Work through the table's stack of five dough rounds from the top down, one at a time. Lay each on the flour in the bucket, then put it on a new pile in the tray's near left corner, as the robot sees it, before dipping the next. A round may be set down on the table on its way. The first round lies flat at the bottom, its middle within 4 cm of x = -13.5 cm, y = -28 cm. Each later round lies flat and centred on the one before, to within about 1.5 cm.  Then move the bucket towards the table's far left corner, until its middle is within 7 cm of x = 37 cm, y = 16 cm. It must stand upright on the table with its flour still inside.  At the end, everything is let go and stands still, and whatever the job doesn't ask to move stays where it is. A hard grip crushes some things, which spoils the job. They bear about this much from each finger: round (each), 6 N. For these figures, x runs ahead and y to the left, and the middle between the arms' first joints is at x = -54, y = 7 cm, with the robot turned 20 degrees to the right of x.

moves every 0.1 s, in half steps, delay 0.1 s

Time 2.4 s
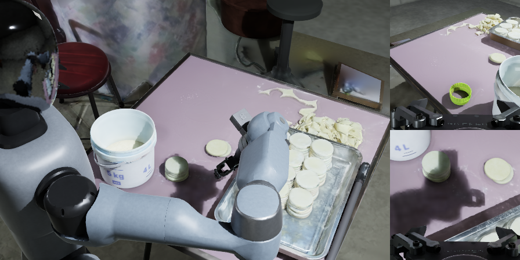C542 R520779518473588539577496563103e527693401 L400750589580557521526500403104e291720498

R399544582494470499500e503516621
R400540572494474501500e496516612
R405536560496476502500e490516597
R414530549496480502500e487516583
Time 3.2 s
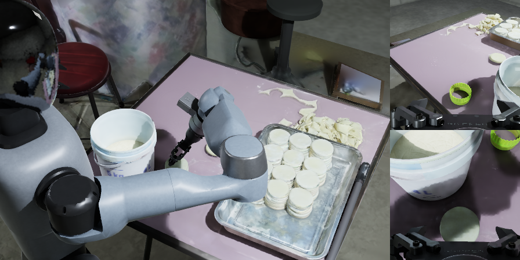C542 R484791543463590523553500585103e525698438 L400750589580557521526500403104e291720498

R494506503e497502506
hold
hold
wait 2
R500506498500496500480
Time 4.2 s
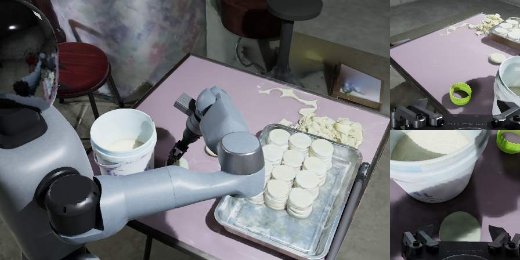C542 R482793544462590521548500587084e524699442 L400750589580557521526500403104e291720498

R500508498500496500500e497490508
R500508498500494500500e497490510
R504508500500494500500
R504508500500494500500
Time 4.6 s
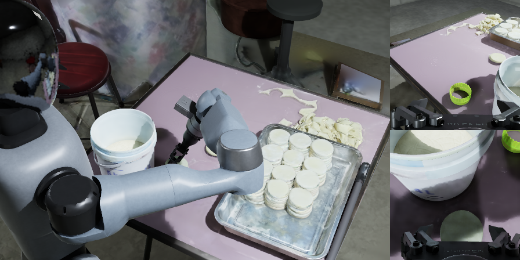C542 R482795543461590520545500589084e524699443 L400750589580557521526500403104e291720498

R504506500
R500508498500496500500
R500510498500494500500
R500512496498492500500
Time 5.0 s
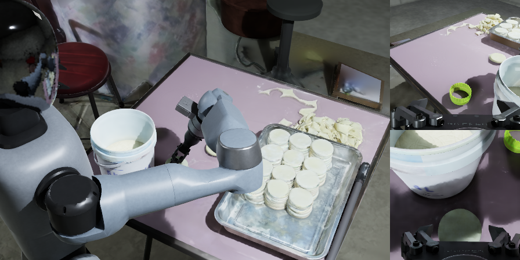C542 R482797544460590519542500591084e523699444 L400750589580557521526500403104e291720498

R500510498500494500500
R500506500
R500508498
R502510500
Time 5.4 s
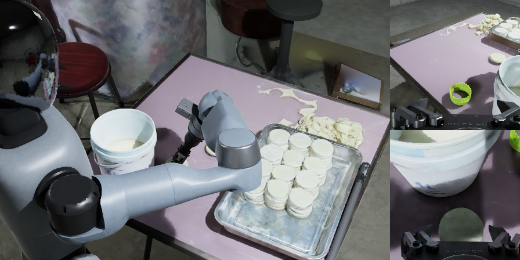C542 R482798543460590518540500592084e523700445 L400750589580557521526500403104e291720498

R502512500
R500512500
R498510500
R498510500
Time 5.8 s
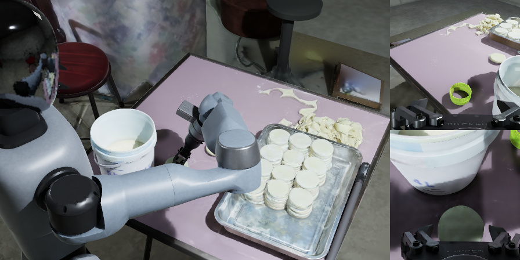C542 R482800543460590518540500592084e523701446 L400750589580557521526500403104e291720498

R500506500
hold
hold
hold
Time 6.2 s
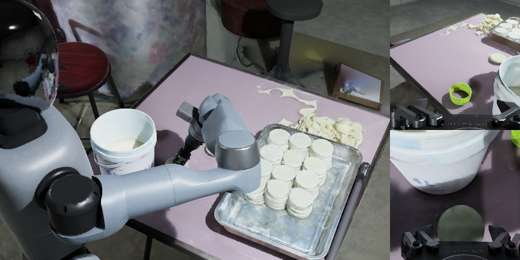C542 R482801543460590518540500592084e523701446 L400750589580557521526500403104e291720498

R500500500500498500495
R500500500500498500495
R498500498498500500495
R500500498498500500495
R500500500500500500495
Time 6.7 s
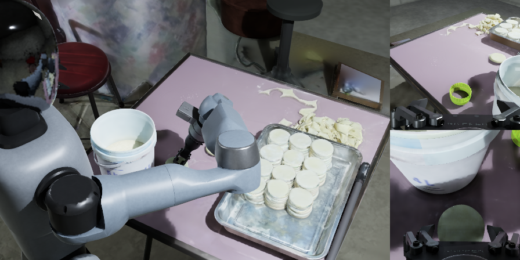C542 R482801543460590517539500592079e522701446 L400750589580557521526500403104e291720498

R500498500500500500495
R500498500500500500495
R500500500500500500495
hold
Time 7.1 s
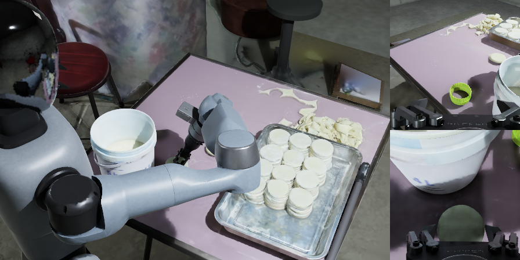C542 R482802543460590517539500592073e522701446 L400750589580557521526500403104e291720498

hold
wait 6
R500484500
R500468500
R502426502
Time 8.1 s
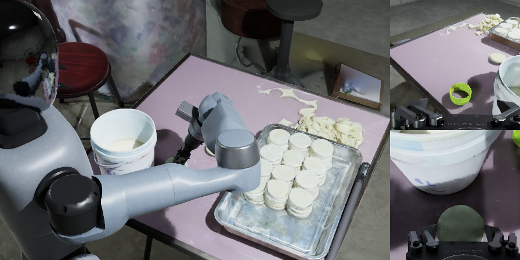C542 R482800543460590517539501592072e523700446 L400750589580557521526500403104e291720498

R500394504
R501380508
R500384504502502500500
R494390503
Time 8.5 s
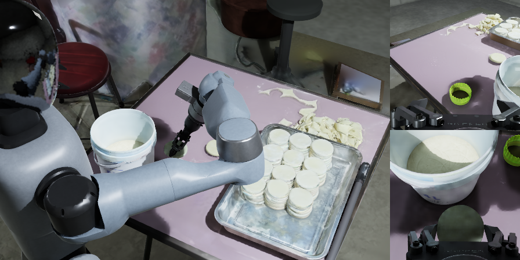C542 R482780543460590516540501592072e523690443 L400750589580557521526500403104e291720498

R485392506
R455410511502502500500
R428424518
R406436518
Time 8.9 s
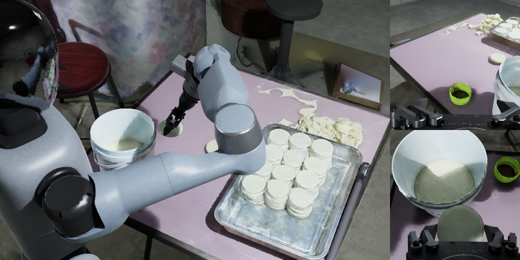C542 R477760544460590518542501591072e522680442 L400750589580557521526500403104e291720498

R405436520502500498500e473444531
R406438518e466436533
R410440517
R408440518500500500500
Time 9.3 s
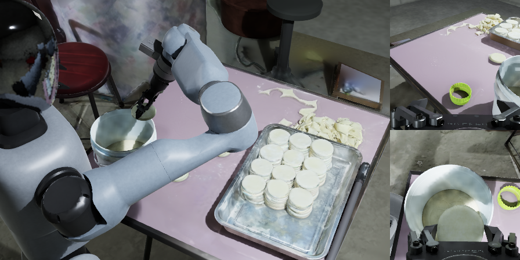C542 R457748548460590518543500590072e516670449 L400750589580557521526500403104e291720498

R405436520e456440538
R420446518502502500500e453434529
R440458516
R469480507
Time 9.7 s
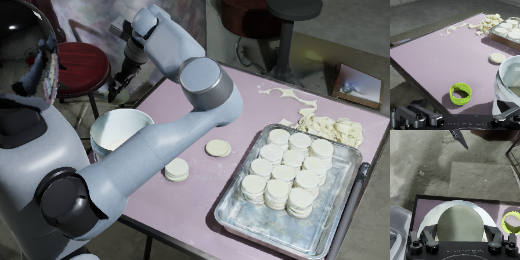C542 R439736551460590519544501590072e509660455 L400750589580557521526500403104e291720498

R489492505e487484505
R504498502e492488499
R504498502
hold
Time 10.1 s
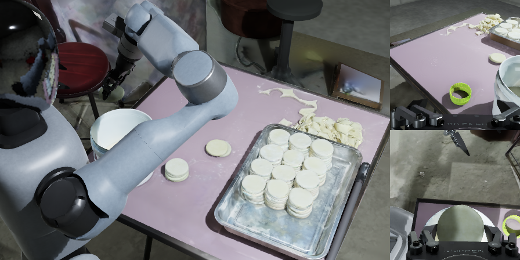C542 R437735552460590519544500590072e506657456 L400750589580557521526500403104e291720498

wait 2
R505530509e503514510
R520608520500502498500e513556526
R526706519e526612543
R510768497494502499500e527650547
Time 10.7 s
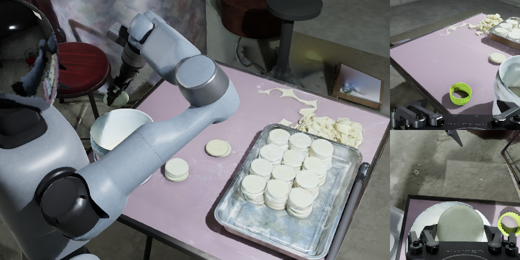C542 R440749556462590522545498589072e508665459 L400750589580557521526500403104e291720498

R479772470494500501500e516660540
R455728455496496504500e505640527
R458646459497496506500e499594514
R478558480e500540504
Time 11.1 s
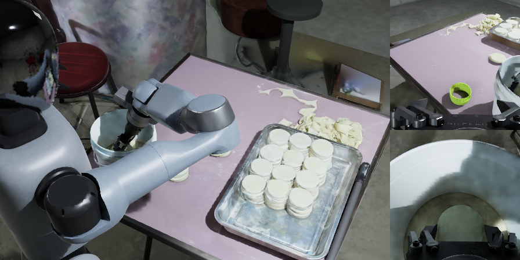C542 R438795553462590520545499589072e511692466 L400750589580557521526500403104e291720498

R496510496
hold
hold
hold
R500500500500498500510
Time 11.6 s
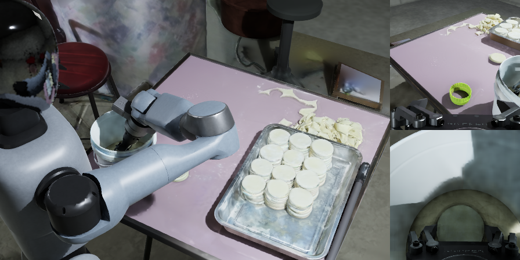C542 R436802550460590519544500590072e511696467 L400750589580557521526500403104e291720498

R498500500500498500510
R500502500500500500507
hold
hold
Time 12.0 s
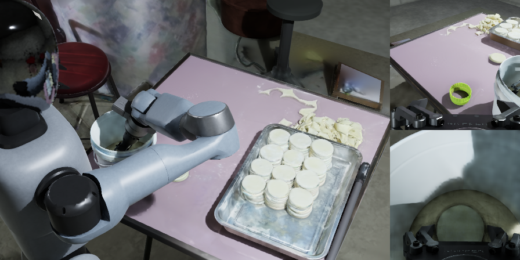C542 R436802550460590519544500590080e511696467 L400750589580557521526500403104e291720498

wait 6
R500500500500500500495
R500500500500500500495
R500500500500500500495
R500500500500500500495
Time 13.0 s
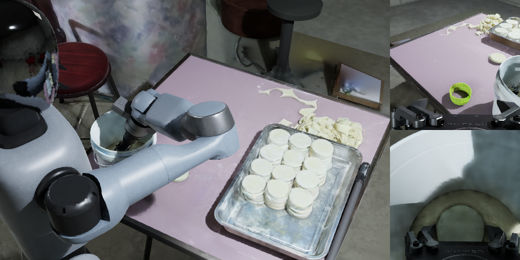C542 R436802550460590519544500590077e511697467 L400750589580557521526500403104e291720498

R500500500500500500495
R500500500500500500495
hold
hold
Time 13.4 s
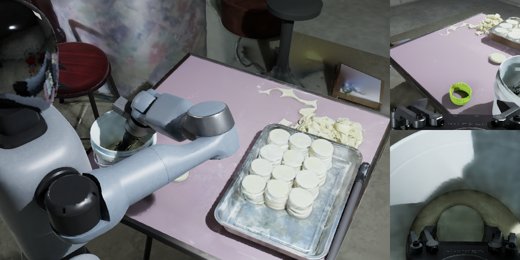C542 R436802550460590519544500590072e511696467 L400750589580557521526500403104e291720498

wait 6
R500484500
R500468500
R500428502
R502402502
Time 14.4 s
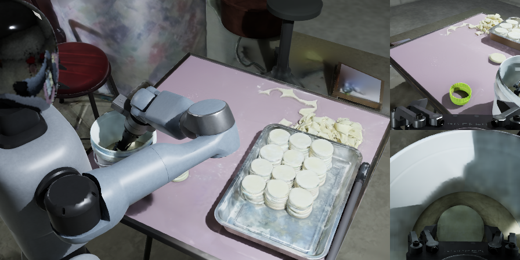C542 R435798550460590519544501590071e511693466 L400750589580557521526500403104e291720498

R502390504e495412487
R500392502e489404489
R510396499
R515398494
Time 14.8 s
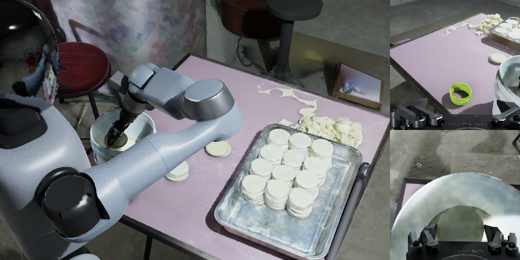C542 R435779550460590519544501590071e511680464 L400750589580557521526500403104e291720498

R538408486
R553418477e498418447
R559438474e496424447
R559452474
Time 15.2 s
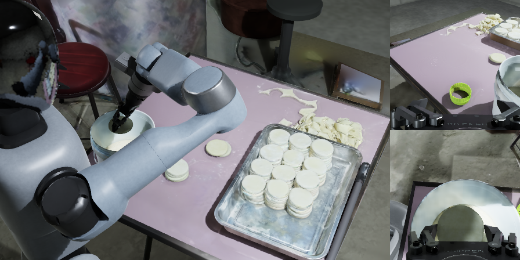C542 R441761547459589519544501590071e511666456 L400750589580557521526500403104e291720498

R534478482
R511492495
hold
hold
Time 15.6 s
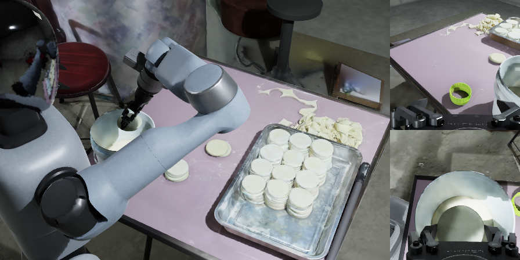C542 R449755544460590519544500590071e512660449 L400750589580557521526500403104e291720498

hold
R518500502500504498500e503500492
R564508503502516498500e517506470
R629522498504530500500e535514435
R683538481504544500500e546526406
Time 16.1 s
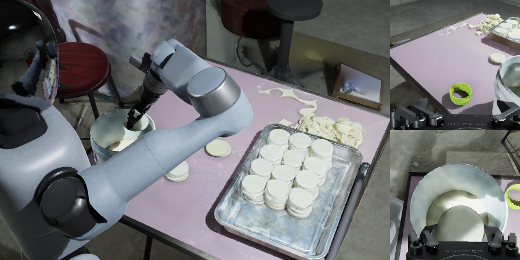C542 R458756544462590523550499587071e514661444 L400750589580557521526500403104e291720498

R718556459504552500500e547536384
R729570426502556502500e542542370
R727586393498560502500e531548362
R707594369498558502500e519550363
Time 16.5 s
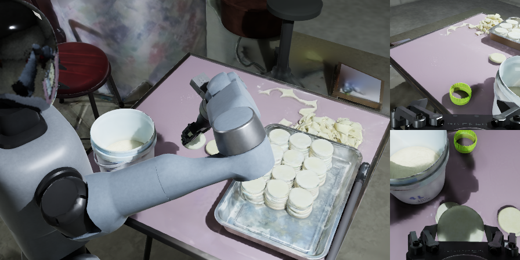C542 R502768533474589538579497562071e522668420 L400750589580557521526500403104e291720498

R673596354496554504500e506548372
R632590357494546503500e496542391
R589570385496534504500e491532419
R548542429498520502500e493520451
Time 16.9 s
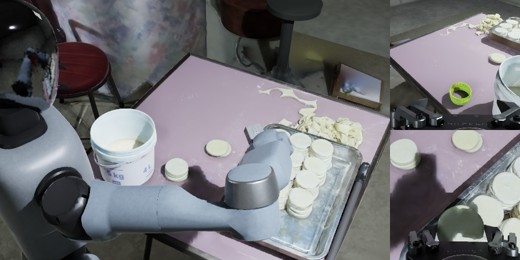C542 R534785508486590542595499533071e524676397 L400750589580557521526500403104e291720498

R517518472498508500500e498508482
R500504496
hold
hold
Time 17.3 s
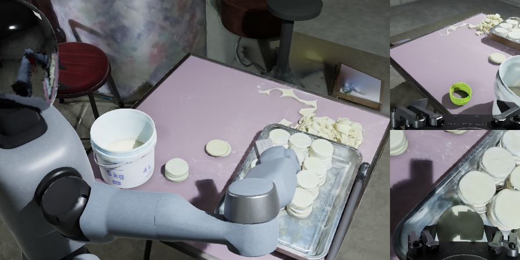C542 R540790499490590542597500524071e523679392 L400750589580557521526500403104e291720498

hold
R502542502e508516515
R502618502e520550542
R497642494e521560547
R495584487e511534525
R504520496
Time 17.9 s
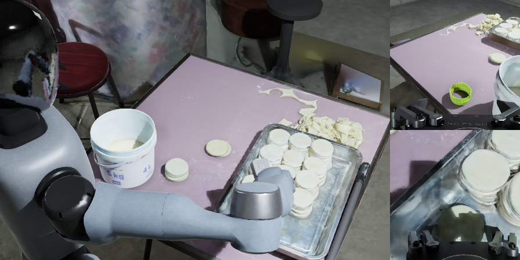C542 R539808499489590542597500524071e526686397 L400750589580557521526500403104e291720498

R508498503
R504498502
hold
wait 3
R502498500500500500513
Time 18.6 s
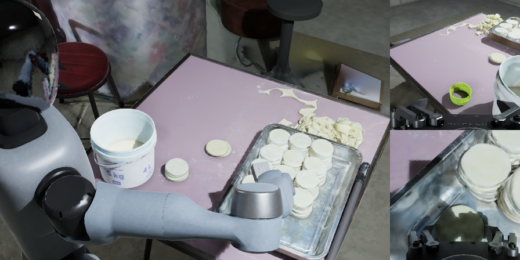C542 R540810499489590542597500524071e526687398 L400750589580557521526500403104e291720498

R500498500500500500513
R500500500500500500509
hold
hold
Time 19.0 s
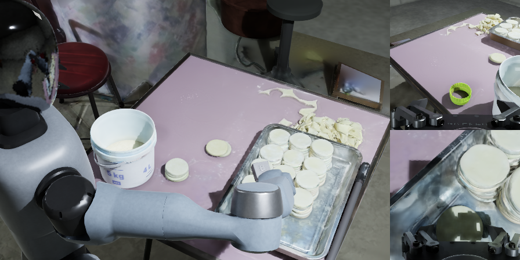C542 R540810499490590542597500524083e526687398 L400750589580557521526500403104e291720498

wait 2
R498484500
R500468500
R500444500
R500428500
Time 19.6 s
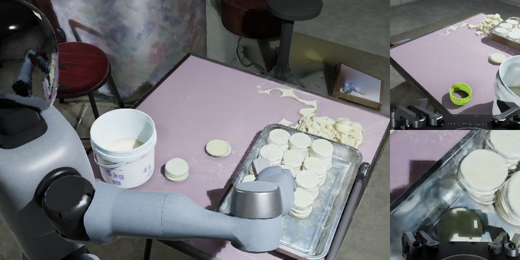C542 R540806499490590542597500524083e526685397 L400750589580557521526500403104e291720498

R498420504
R495422508
R491424509
R489426511e485450494
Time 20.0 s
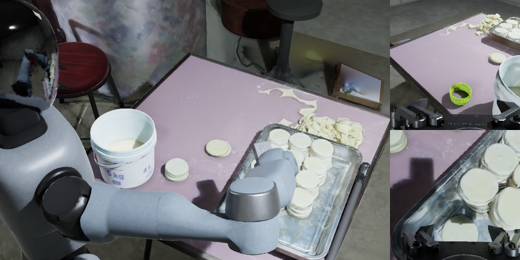C542 R539791499490590542597500524083e523678392 L400750589580557521526500403104e291720498

R493454507e490462501
R498486500
R499504494
R500502496
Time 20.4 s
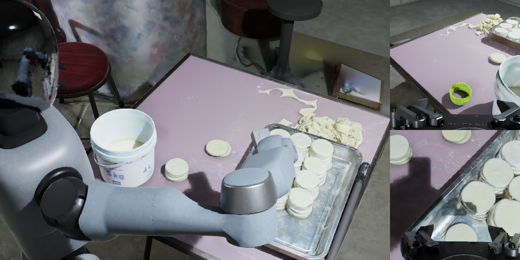C542 R538783501490590543597500524083e522673392 L400750589580557521526500403104e291720498

R500502498
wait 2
R495504510500494500500e503500512
R479508542500480498500e511498549
R453516583499460494500e518498598
R417524618499444494500e519506641
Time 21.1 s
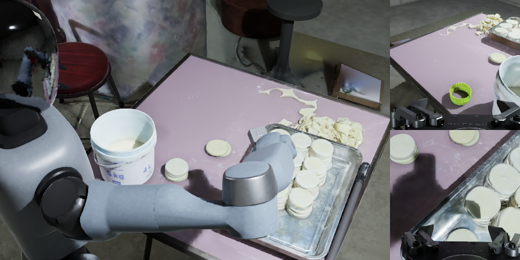C542 R536784504487590541595500530083e523673396 L400750589580557521526500403104e291720498

R379536634498434498500e510520666
R349546633498428502500e495534676
R331550617500428504500e480544671
R333546593500436504500e470548648
